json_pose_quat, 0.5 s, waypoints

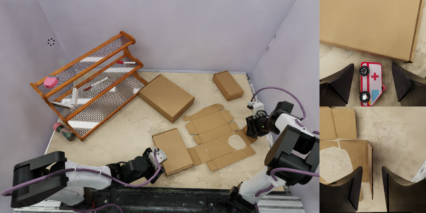R 328 -454 39, 45 19 -87, 38 -92 -1, 36. L 152 9 26, 49 -68 -54, -81 -58 0, 65. Camera -89 -3 856, 56 1 -83, 3 -100 0
{"right": {"position": [0.328, -0.454, 0.039], "rotation": [0.054, -0.950, -0.186, -0.246], "gripper": 0.036}, "left": {"position": [0.152, 0.009, 0.026], "rotation": [0.220, 0.780, -0.399, 0.429], "gripper": 0.065}}

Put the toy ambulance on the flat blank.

{"right": {"gripper": 0.012}, "left": {"position": [0.151, 0.008, 0.026], "rotation": [0.218, 0.779, -0.404, 0.426], "gripper": 0.040}}
